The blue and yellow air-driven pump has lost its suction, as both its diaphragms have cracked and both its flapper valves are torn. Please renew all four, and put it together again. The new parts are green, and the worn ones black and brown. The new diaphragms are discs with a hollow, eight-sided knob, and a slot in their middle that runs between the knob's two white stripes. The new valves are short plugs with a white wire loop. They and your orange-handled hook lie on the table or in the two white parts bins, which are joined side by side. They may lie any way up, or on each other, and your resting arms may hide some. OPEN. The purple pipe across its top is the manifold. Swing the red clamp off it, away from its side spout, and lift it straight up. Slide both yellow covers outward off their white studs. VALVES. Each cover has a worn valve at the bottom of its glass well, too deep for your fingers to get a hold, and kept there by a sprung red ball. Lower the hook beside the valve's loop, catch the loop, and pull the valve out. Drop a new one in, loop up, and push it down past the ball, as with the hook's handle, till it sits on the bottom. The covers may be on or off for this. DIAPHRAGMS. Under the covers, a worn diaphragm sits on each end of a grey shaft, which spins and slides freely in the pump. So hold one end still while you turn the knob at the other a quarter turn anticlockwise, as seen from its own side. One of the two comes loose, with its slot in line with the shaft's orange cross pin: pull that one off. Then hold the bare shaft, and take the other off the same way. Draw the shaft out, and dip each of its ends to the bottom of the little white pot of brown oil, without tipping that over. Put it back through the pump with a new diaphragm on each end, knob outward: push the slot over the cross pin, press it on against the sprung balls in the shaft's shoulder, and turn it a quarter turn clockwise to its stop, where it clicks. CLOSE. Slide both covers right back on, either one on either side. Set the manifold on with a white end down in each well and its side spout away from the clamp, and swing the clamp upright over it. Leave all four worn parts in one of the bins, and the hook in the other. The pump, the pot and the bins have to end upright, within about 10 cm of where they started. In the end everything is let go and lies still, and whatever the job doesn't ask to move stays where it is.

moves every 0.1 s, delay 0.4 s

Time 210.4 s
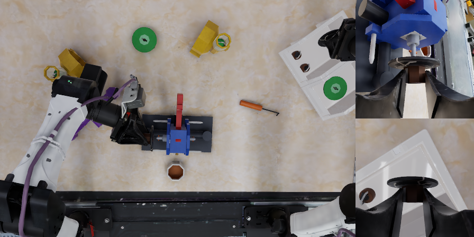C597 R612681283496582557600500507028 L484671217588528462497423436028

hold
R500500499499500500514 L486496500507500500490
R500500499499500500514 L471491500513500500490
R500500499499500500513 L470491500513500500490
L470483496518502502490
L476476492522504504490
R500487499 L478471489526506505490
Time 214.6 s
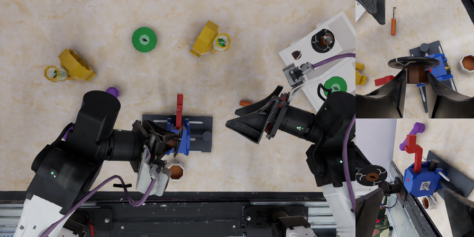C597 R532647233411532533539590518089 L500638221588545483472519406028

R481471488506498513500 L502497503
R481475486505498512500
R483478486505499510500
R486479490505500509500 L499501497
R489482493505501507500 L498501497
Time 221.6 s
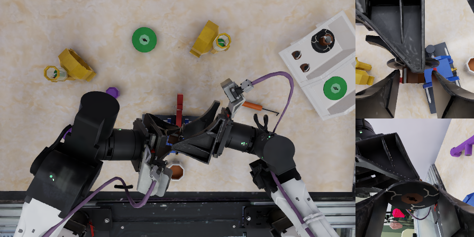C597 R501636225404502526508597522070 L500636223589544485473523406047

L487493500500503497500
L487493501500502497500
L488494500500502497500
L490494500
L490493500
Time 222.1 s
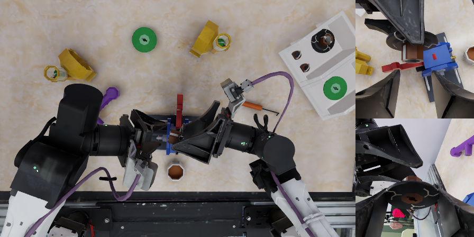C597 R501636225404502526508597522070 L493637225588546486474523406047

L491493500
L493493499
L496493499
L498493499
L499493499
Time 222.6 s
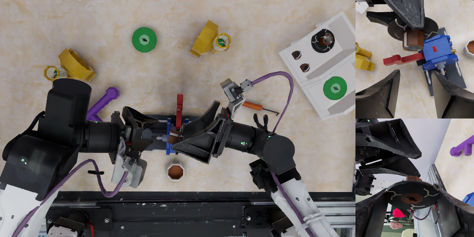C597 R501637225404502526508597522070 L489637227588545486473523407047

L499493500
L499493500
L499493500
L500496500
L500498499
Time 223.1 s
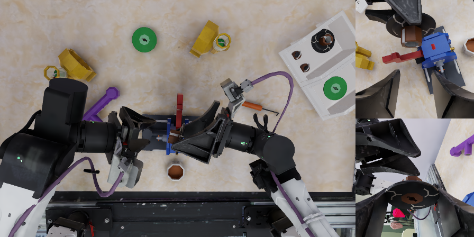C597 R501637225404502526508597522070 L489637226588545485472523407047

hold
hold
hold
hold
R513502506502500495490 L499506509498494502540
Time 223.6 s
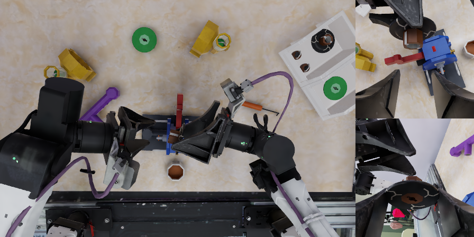C597 R501637225404502526508597522070 L489635226589543485472524407047

R526506513504500490490 L497512518497489504540
R538507520506499486490 L495518525495485505532
R532503516506499489490 L495518521496487506505
R532505511506497488490 L494520524497485507500
R532511507504495486490 L493521527497484508500
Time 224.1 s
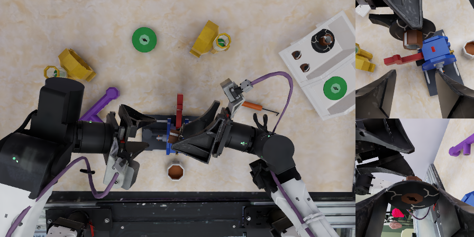C597 R503638225404506526512597522070 L489635227589542486474522406085

R538512511505495483490 L492526531495481509500
R532508509504497488490 L493521526497485508500
R532512507503496487490 L492523528497483508500
R532518505501495486490 L492526529496482508500
R538517510502495484490 L491529533495480509500
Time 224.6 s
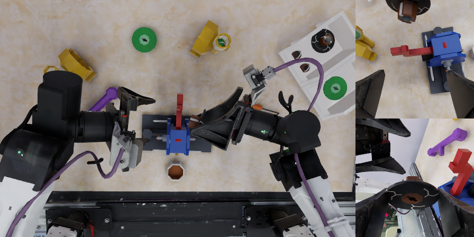C597 R516639234406518529527591530070 L488640234589545496487516402089

R531515509501496488490 L492524528497484508500
R532521506499496487490 L491524529497483508500
R532524504498495486490 L491523530497482508500
R539522511500496484490 L490525534496479509500
R533517509500498488490 L491522528497483508500
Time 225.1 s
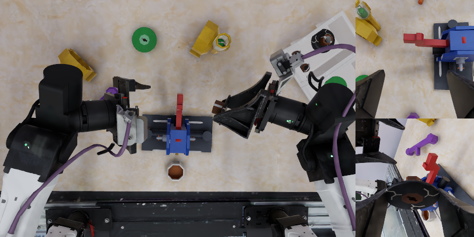C597 R529639242411531533543581539070 L487646241586550506502509400089

R534520507500498487490 L491523529497482508500
R534521506499497486490 L491520531498481508500
R540520513501498484490 L491520536499479508500
R533517510500499488490 L492515530500483507500
R535518508499499488490 L492513532501482507500
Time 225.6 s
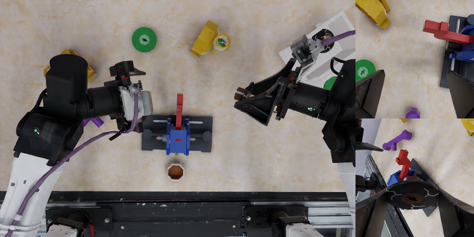C597 R541644247416544532554572543070 L485652248581557515516503401089

R534518508499498487490 L492510535501481507500
R540518515501498485490 L493510540502480508500
R532517509500499489490 L494508534502483506500
R534518508499499488490 L493510534502482507500
R535518508500499487490 L492510534501481507500
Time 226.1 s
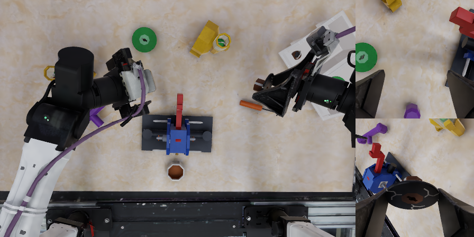C597 R552647253424556534565559549070 L483660255574563523532497405089

R541517515501499485490 L492511539501479508500
R533516510500500489490 L494508533502483506500
R535517510499500488490 L494509531502483507500
R535518510500499488490 L494509532502482507500
R541517515501499485490 L494509538502480508500
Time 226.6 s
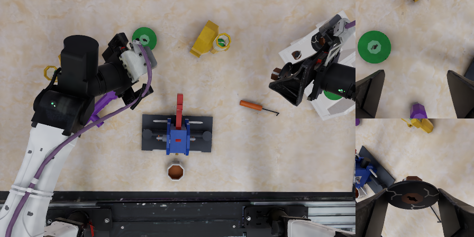C597 R565650260435565538573543553070 L481665264565569531548495412089

R534516510500500489490 L496507530502483507500
R535517510500500489490 L495510528501483507500
R536517510500500488490 L493511527500482507500
R542517516502500486490 L493512533499480508500
R534516511500500489490 L494510526500483507500
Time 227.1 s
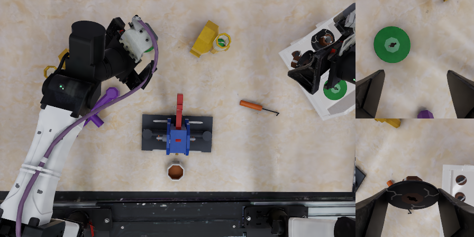C597 R578653267447573542579526555070 L480671273555574538561495421089

R534521510500500489490 L495506516500487506500
R532523510500500489490 L496501507501491505500
R533523512501500489490 L498496506503493504500
R530520512501501491490 L499495508504495504500
R522521509501501494490 L499495508505495503500
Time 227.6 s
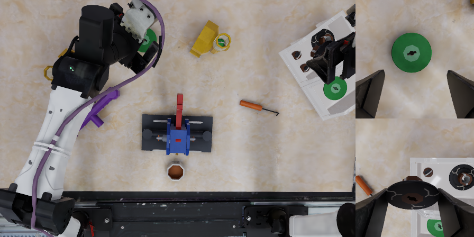C597 R590656272458578546582511557070 L478676280545579542572495431089

R513522506500501497490 L499495508505496503500
R507523504 L499495507504497502500
R505527500 L498495506504498501500
R503527498497501501490 L499495505
R503525498497501502490 L500496503
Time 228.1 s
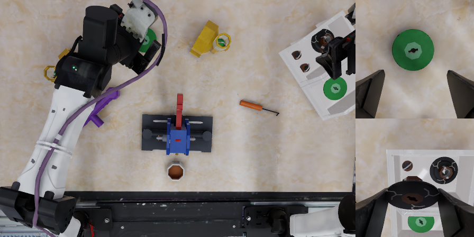C597 R598661275467581548582500557070 L478677280541580543575497434089

R503524498497501502490 L500497501
R503522498 L500498499
R503522497498501502490 L500499498
R502521496497501502490 L500499497
R502517496497501502490 L500499497
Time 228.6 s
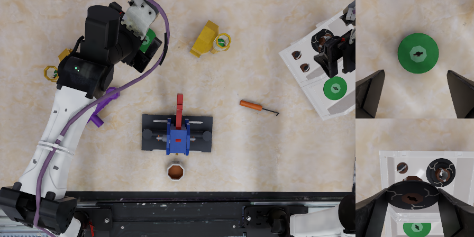C597 R598666276468581548582499558070 L478676282539579547577500436089

R503511497498501502490 L499499497
R503511497498501502490 L500498498
R502511496497501502490 L500497499
R502511495497501502490 L500497499
R502511495497501502490 L500497499
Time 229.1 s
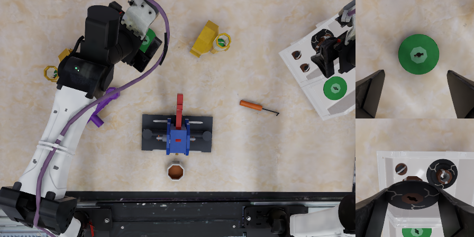C597 R599669276468581548582498558070 L478676282539579547577500436089

R501510496497501502490 L500497499
R500506498 L500497499
R498503500
R497501500
R497499500
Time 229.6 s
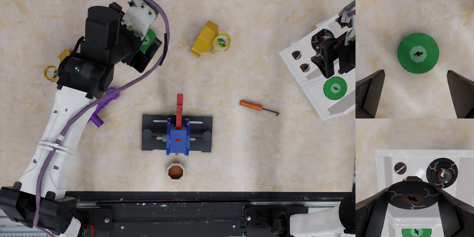C597 R600671275468582547582499557070 L478676282539579547577500436089

R497499500
R498499500
R498499500
R498499500
hold
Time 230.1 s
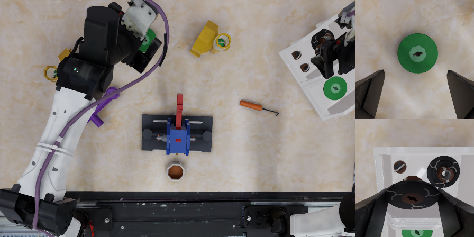C597 R600672275468582547582500557070 L478675282540579547576500435089

hold
R502509503 L505511504
R505516506 L508520507
R505517506 L509521508
R505519506 L510528510
R505516505 L510534509
R506514504 L510536509
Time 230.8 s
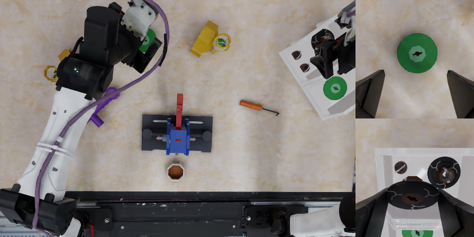C597 R599673275467582547582501557070 L478675282540579547576500435089

R506511503 L508530508
R505511503 L507527507
R505509502 L506525507
R504510502 L506525507
R504510501 L506528506
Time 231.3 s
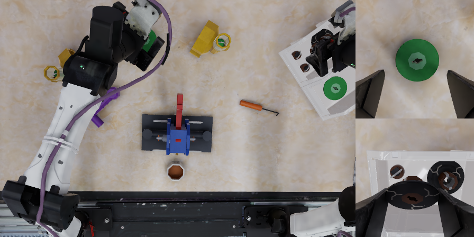C597 R600679276466582546582502557070 L480680284541578547576500435089

R504510501 L507529506
R504510501 L507528506
R504508501 L506525505
R504506501 L505521504
R504504501 L504518504
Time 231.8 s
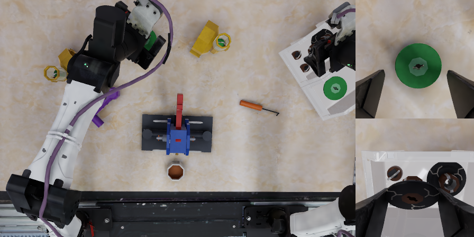C597 R600682277466582546582502557070 L480683285541578547576500435089

R504503501 L504517504
R504502500 L504517504
R504502500 L504517503
R503502500 L503516502
R502502500 L502510503
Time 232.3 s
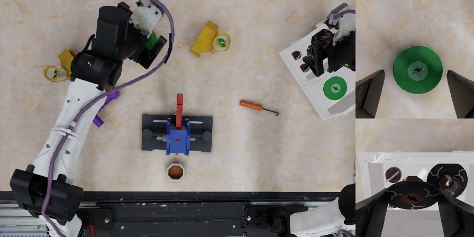C597 R600683277466582546582501557070 L481685285541578547576500435089

L500500504
L499494506
L499493505
L500494504
L499497501
